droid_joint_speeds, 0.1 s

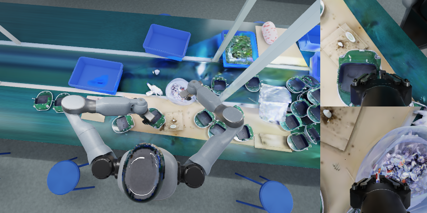R joints -147 -52 90 75 12 -3 -55, 570 -226 36, 10 5 -99, 85 51 12, 10. L joints 142 51 -96 -116 -28 32 56, 301 38 110, -15 -20 -97, -81 59 1, 12. Camera 74 -39 1262, 31 2 -95, 9 -100 1

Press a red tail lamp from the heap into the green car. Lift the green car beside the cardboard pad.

[-0.05, -0.11, 0.00, -0.12, 0.01, -0.01, 0.00, 1.00, 0.00, 0.00, 0.00, 0.00, 0.00, 0.00, 0.00, 1.00]
